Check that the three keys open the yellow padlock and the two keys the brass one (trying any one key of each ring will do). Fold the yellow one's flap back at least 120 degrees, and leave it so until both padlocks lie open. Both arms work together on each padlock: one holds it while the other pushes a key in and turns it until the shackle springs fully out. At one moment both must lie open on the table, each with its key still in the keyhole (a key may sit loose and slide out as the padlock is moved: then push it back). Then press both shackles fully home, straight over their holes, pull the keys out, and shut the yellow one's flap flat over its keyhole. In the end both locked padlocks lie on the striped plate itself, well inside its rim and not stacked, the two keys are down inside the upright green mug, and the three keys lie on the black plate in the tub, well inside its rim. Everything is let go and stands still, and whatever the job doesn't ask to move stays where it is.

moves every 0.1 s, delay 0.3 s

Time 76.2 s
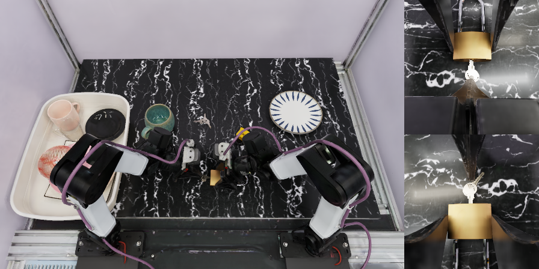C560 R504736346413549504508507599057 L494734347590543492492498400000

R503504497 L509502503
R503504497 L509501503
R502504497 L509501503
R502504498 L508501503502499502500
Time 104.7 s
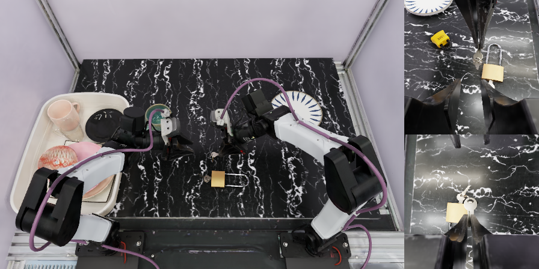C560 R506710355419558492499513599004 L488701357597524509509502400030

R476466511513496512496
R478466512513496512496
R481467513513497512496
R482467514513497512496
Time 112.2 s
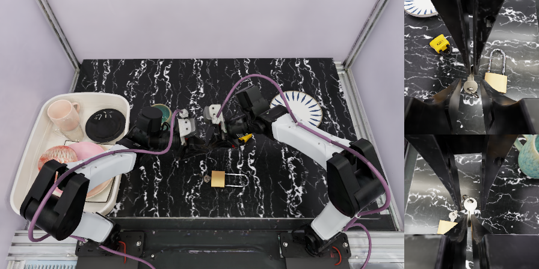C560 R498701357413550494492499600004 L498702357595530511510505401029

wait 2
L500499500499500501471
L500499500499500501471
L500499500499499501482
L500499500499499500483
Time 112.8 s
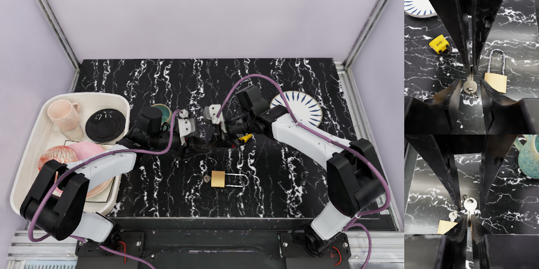C560 R498701357413550494493499600004 L498702357595529511510505401024

L500499500499499500483
L500499500499499500483
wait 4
R499500499500500500514
R499500499500500500512
R500500500500500500510
L501497502
L501496503
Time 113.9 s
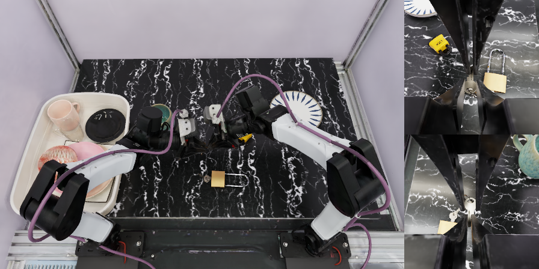C560 R498701357413549494492499600010 L498703357595530511510504401018

L501496502503500499490
R512497502 L501496502503501499490
R524493504499501499500 L501496502503501499490
R531494506496505495500 L490492500
R534494508493509491500 L479489497
R526495507491512488500 L472489485502499501490
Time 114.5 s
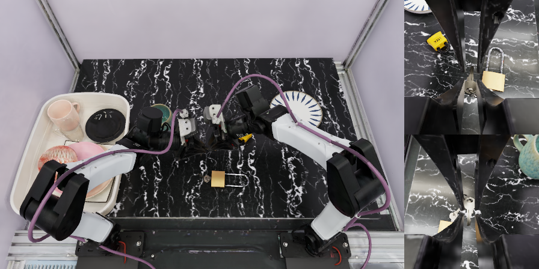C560 R499701357413549493492499600016 L498703357594531511511502401018

R521499506489514484500 L468494472500497502490
R519506507488518481500 L473505462497497504490
R519511507486521480500 L476519459493496506490
R518517507485523479500 L483526474491496507490
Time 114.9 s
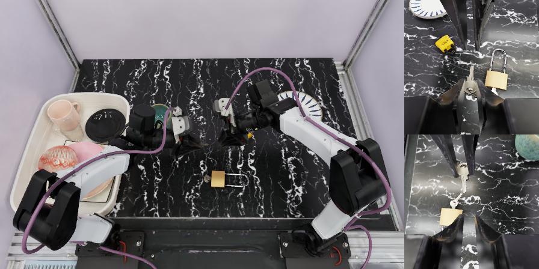C560 R507700360416554496499506600016 L494697357595528515513508401018

R518520508484525478500 L489529485490497507490
R516520509485525478500 L493529492490498506490
R514518508486525479500 L495528494491499505490
R515517508488526479500 L496526494492499504490
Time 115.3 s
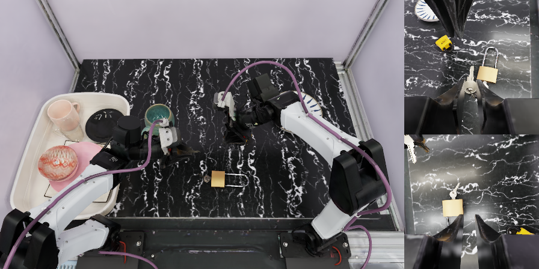C560 R511700362424565503517515597016 L488692348595527519516512402018

R515516508489527480500 L496525494492500504490
R515516508490528480504 L496522495493500504490
R515515508491528480500 L498514497495500503490
R515515509493529481508 L499506499
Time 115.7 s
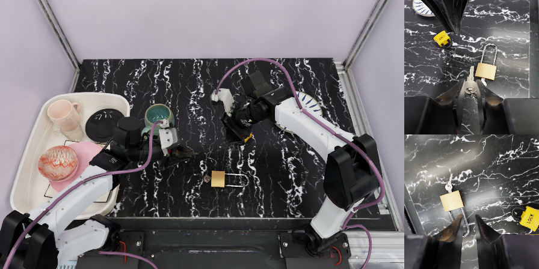C560 R513704364436576509539522589016 L487695347594529519517509402018

R515514509494529481506
R516513510496530481509
R516512511497530481506
R516512512499531482509
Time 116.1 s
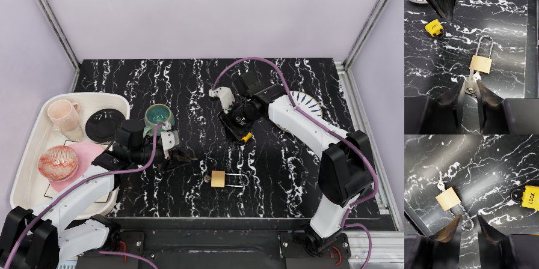C560 R515707366451586515561522576022 L486699346593533517517504401018

R517512511500531482506
R517512512502531483509
R517510512503531483506
R517510513505532484509
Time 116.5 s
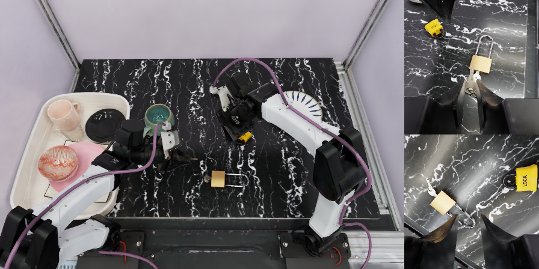C560 R517709368467592522580515558032 L486699346593533517517504401018

R517509514506532484505
R517509515508531484509
R517508515510531484506
R518507516512531485509
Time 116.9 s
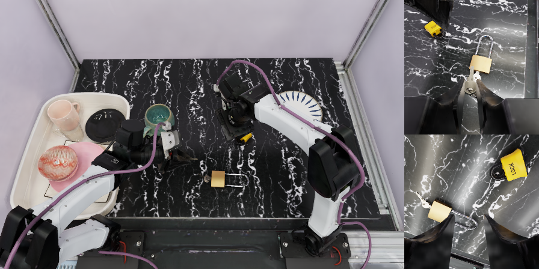C560 R520712370484594529593505536042 L486699346593533517517504401018

R519506516514531485505
R519505517516530486509
R519505518517530486506
R519504518519529486509
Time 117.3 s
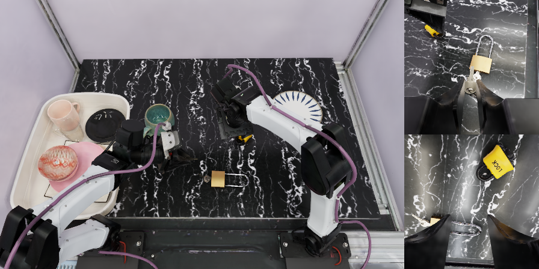C560 R521715373501593536599494512051 L486699346593533517516504401018

R519504519520529487505
R519502519523528487506
R519501519524527488500
R518500519526525489500
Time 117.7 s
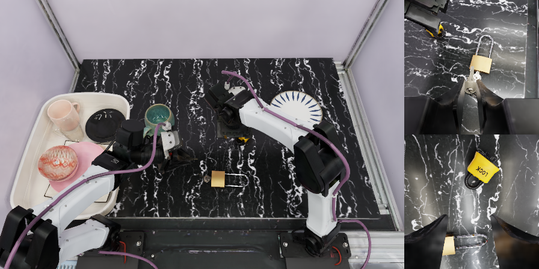C560 R524717376519588543598486487061 L486699346593533517516504401018

R518502519527524489500
R519503518528523489500
R521506516529523489500
R521509514529521489500
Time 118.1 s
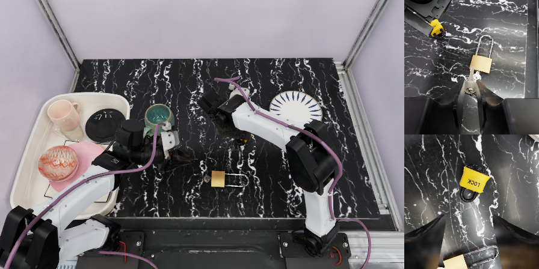C560 R525718379533579551592485464065 L486699346593533517516504401018

R521508513530519489500
R518508511525515490500
R516506509519511491500
R514505507514507491500
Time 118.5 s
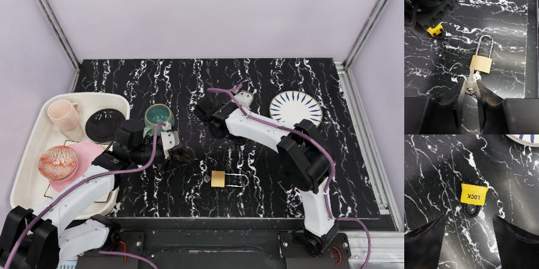C560 R527721383546566559583491445065 L486699346593533517516504401018

R515505505512505491500
R515506503510504490500
R514508502509504490500
R513505502508503490500
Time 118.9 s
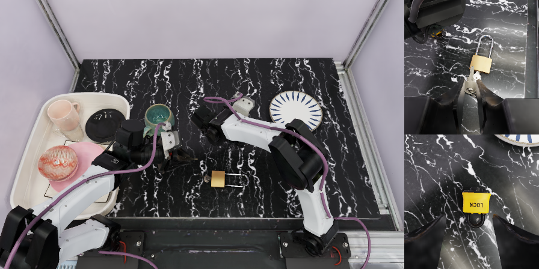C560 R528724385552558563578498437065 L486699346593533517516504401018

R513503501507503490500
R513500500506502490500
R513498500505502490500
R513499499505502490500
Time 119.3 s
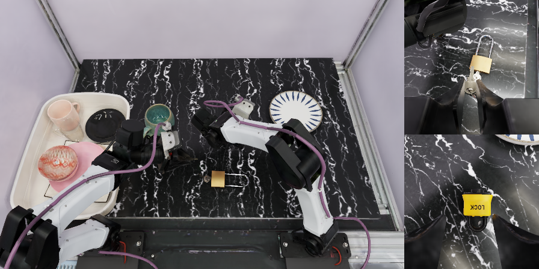C560 R528726385553555564576501436065 L486699346593533517516504401018

R514499499505502489500
R513499499504502490500
R511497500504502492500
R508494501503501494500
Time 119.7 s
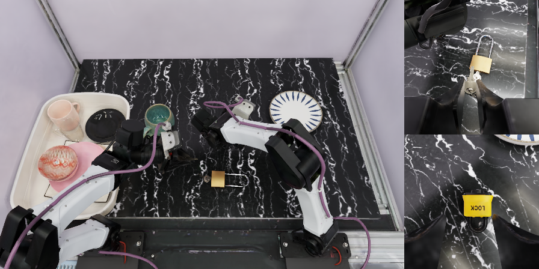C560 R529727385554554564576501435065 L486699346593533517516504401018

R506494501503501496500
R504496500501500497500
R503498499
R501499499
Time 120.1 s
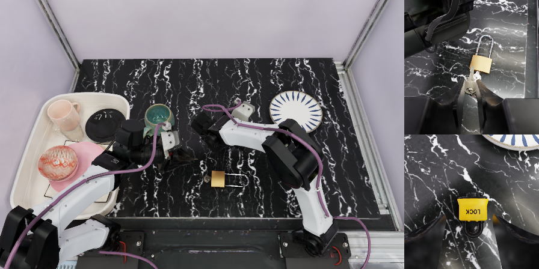C560 R531727385558549565575498434065 L486699346593533517516504401018

hold
hold
hold
hold
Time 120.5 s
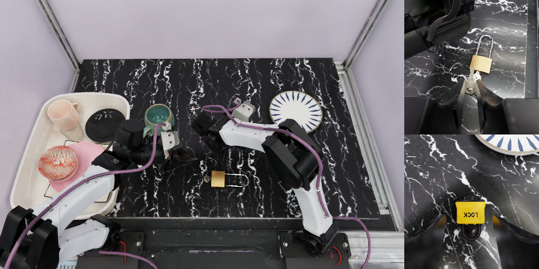C560 R532727385559547566575497434065 L486699346593533517516504401018

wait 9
R501506503
R503512505500501502500
R505517507
R505519508501501503500
R505520508
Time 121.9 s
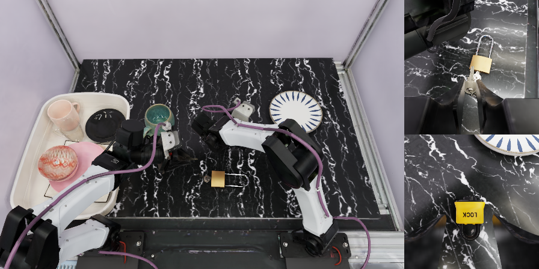C560 R532727385559547566575496434065 L486699346593533517516504401018

R505520507
R503520506
R502520505
R502522504
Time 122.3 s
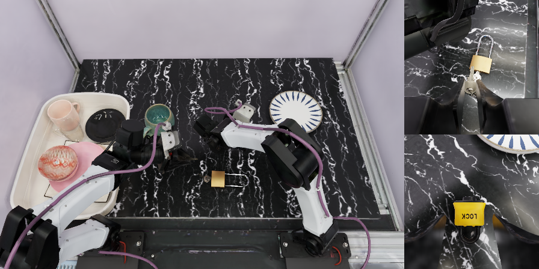C560 R533729386559547566576497435065 L486699346593533517516504401018

R503522503
R503519503
R504516503
R504514503
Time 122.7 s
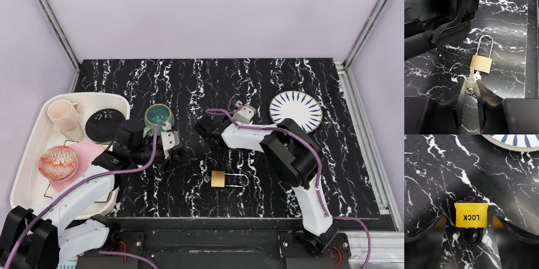C560 R532732387558547567576499435065 L486699346593533517516504401018

R504513502
R504513502
R504513501
R504512501
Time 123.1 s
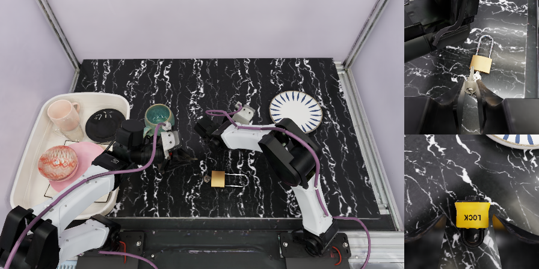C560 R532733387558547567576499435065 L486699346593533517516504401018

R503508500
R500502501
hold
R499498501
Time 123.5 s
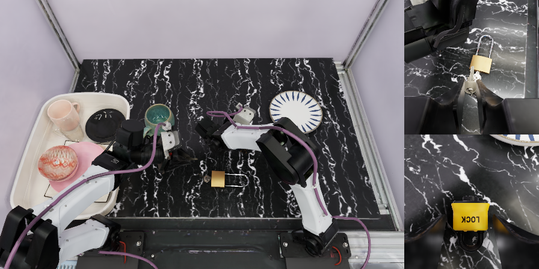C560 R534736387559548566575498434065 L486699346593533517516504401018

R499498501
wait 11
R499499500500500500460
R499499500500500500460
R499499500500500500460
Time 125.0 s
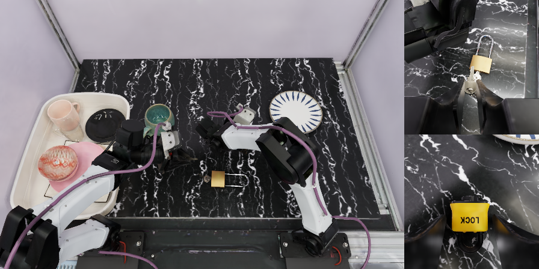C560 R534736387559548565575498434065 L486699346593533517516504401018

R499499501500500500460
R499498501500500500460
R499498501500500500460
hold
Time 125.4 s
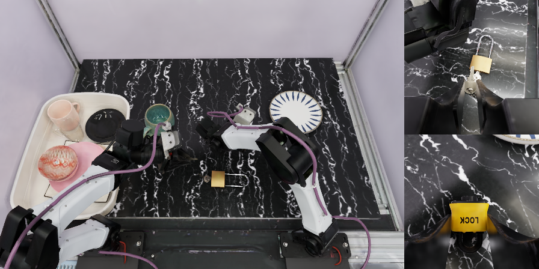C560 R534736387559548565575498434047 L486699346593533517516504401018

hold
hold
hold
hold
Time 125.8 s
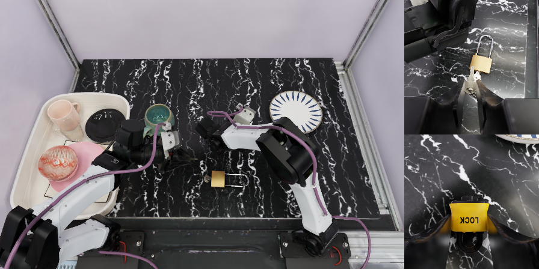C560 R533736387558549565575498434047 L486699346593533517516504401018

hold
R501487500 L500497503500505501490
R501474500 L499495506500510502490
R499466499496497499490 L499490509500517502490
R498461498492495498490 L497487510499522500490
R496463496486491497490 L499486506498524496490
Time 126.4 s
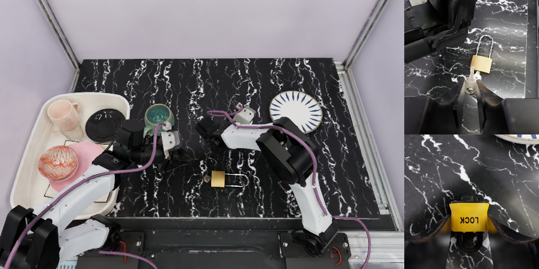C560 R533736387558549565575498434047 L486699347593534516515505401018

R496468494481488496490 L501488501497525493490
R497476491477486495490 L511494491496520493490
R499483487475484495490 L520497485496515493490
R498485485474483495490 L517498483496510495490
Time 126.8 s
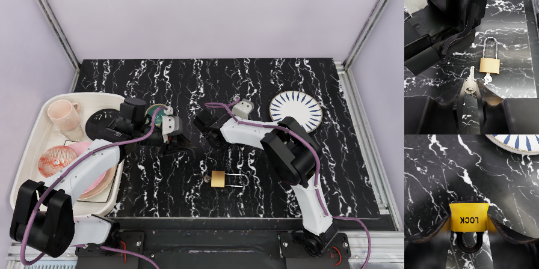C560 R531729388557552564578491438047 L487695355594534502500508400018

R498487485474482496490 L512497486497507496490
R497485485475481497490 L504500489495504498490
R497486485475480497490 L501501491494503499490
R497488484475479498490 L501502491494503499490
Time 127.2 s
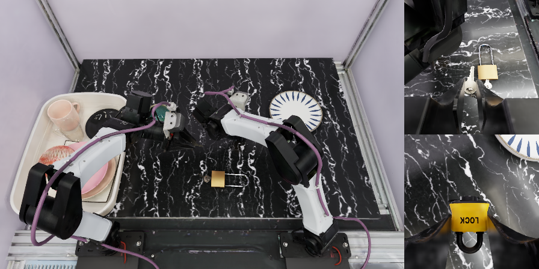C560 R530726386552564557584474453047 L491693355595529491488509401018

R497487484476479498490 L501502491494503499490
R497488483476478499490 L501502492495502499490
R497489483476478500490 L500501493496501500490
R497490483476477500490 L500502494497501500490
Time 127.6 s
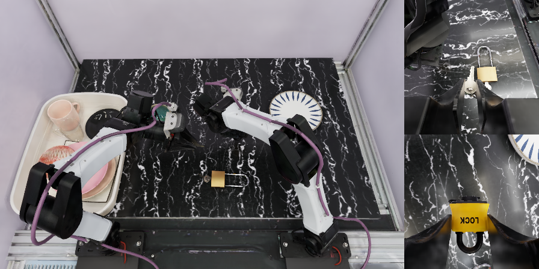C560 R529724383545575549589463474047 L491693354595528490487508401018

R496490483477477501490 L499502495
R496491482477476502490 L499502496
R496493481477476503490 L499502498
R496493481477475503490 L499502499
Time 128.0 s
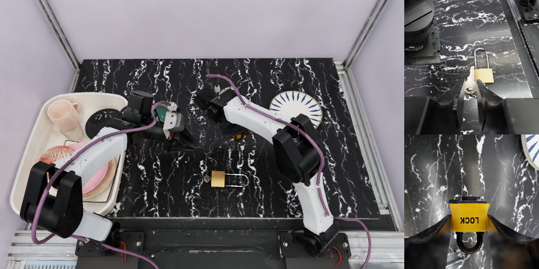C560 R528721380537584541592460499047 L492693353595527487485506401018

R496493482478475504490 L499502499
R495493482478474505490
R494494482478474506490
R494495482479473507490
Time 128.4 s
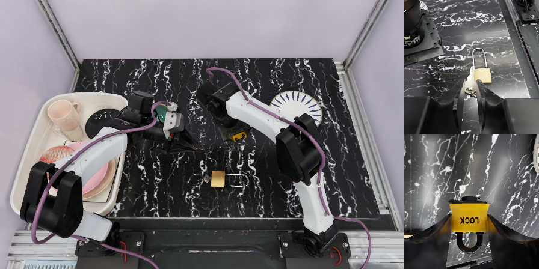C560 R526719376528591531590464526047 L491693353595527487485504401018

R494496482479473508490
R494498481479473509490
R493497480480473510490
R492496481481473512490
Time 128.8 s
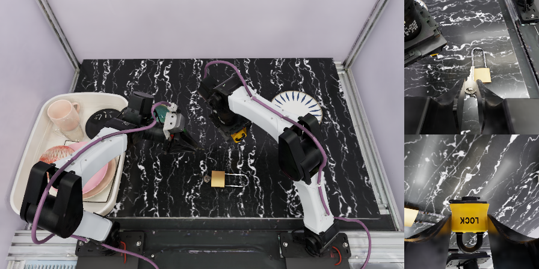C560 R525716373518596520583474550047 L491694352595527487485504401018

R492496480482473512490
R491495481483473514490
R490494481483473515490
R490493481484473517490
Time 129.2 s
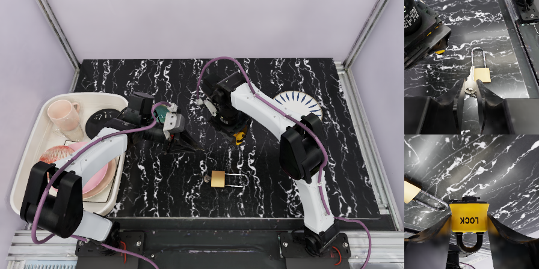C560 R524715370507599508570489571047 L491694352595527487485504401018

R489492481485473518490
R488493480486473519490
R487491479486473520490
R486490479488474522490
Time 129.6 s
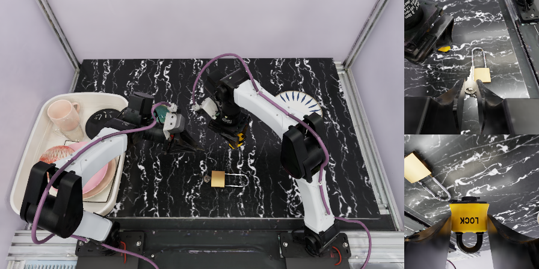C560 R523713367496600496552505585047 L491694352595527487485504401018

R485488479488474523490
R485487479489475525490
R485485477490475526490
R484484477491476527490
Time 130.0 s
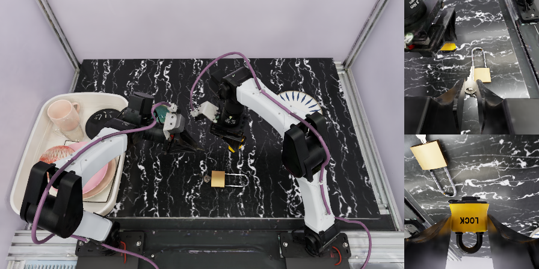C560 R521713364485598484529519594047 L491694352595527487485504401018

R484482476492477528490
R484481474492478529490
R484479472493479530490
R483477472494480532490
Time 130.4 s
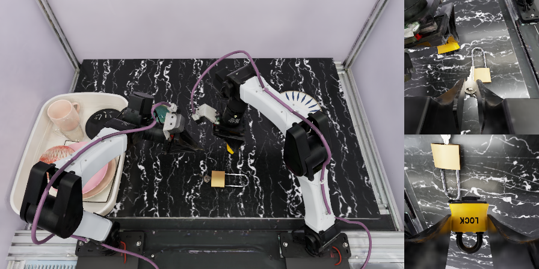C560 R518712363473593474504527596047 L491694352595527487485504401018

R482475472495480533490
R481474473496481534490
R481473474497482535490
R481472474497484535490
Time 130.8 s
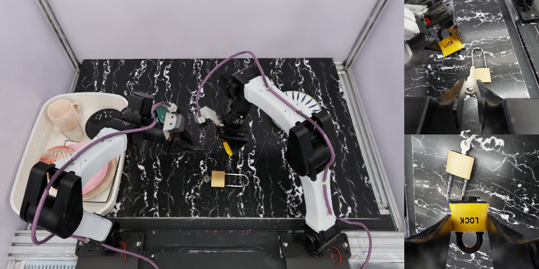C560 R516710360461586466480528594047 L491694352595527487485504401018

R481471475498485536490
R481470476499487535490
R482470477499490533490
R483470478499492531490
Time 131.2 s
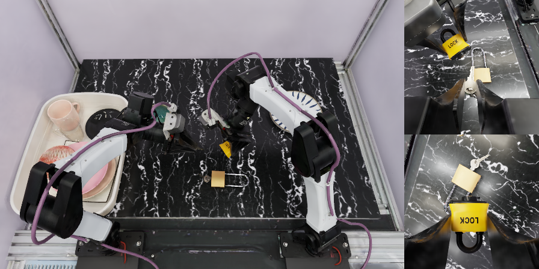C560 R513708357449576459458520589047 L491694352595527487485504401018

R484470480499493530490
R484470482499494529490
R485470482499495528490
R487472482498497525490
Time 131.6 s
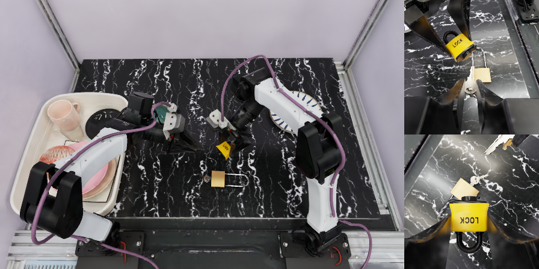C560 R511705354439566455445507583047 L491694352595527487485504401018

R489474483496499520490
R490475485495500516490
R491477486495501513490
R492478487494502512490
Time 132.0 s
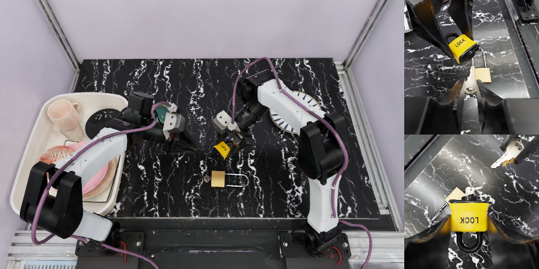C560 R509703353433558453439494579047 L491694352595527487485504401018

R492479487494502511490
R493480488494502510490
R493484491494502509490
R494489494495502507490
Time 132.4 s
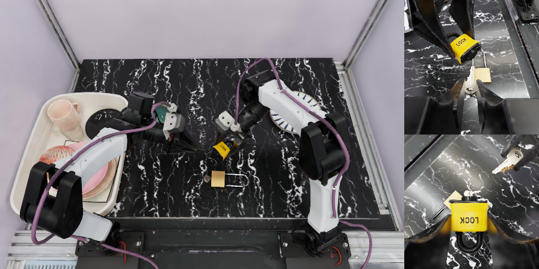C560 R509702352431555452439491578047 L491694352595527487485504401018

R494494497496502505490
R496497499497502503490
R497498500
R498499501
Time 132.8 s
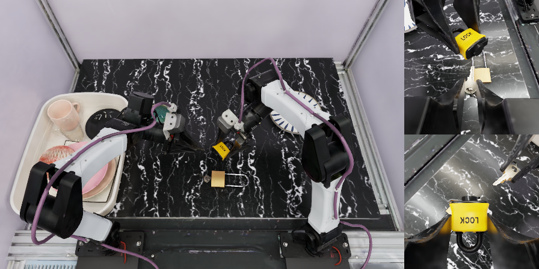C560 R508698350428549451440490579047 L491694352595527487485504401018

hold
R500501502
R500501502
R500501502
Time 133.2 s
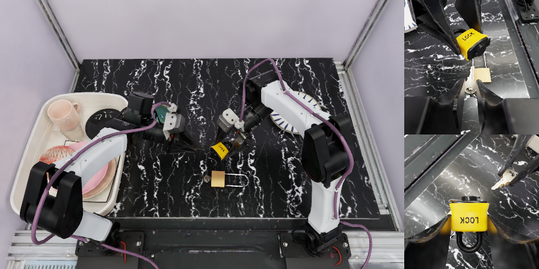C560 R507697349426546451441490580047 L491694352595527487485504401018

R500501502
hold
hold
hold
